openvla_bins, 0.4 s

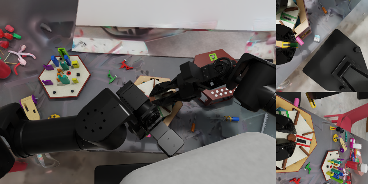R 52 22 800, -77 29 57, -14 -94 30, 20. L 27 126 733, 12 43 90, -75 63 -20, 9. Camera 914, 0 -31 -95

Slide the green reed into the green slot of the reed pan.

128 128 128 128 128 128 0 158 127 137 128 138 162 0
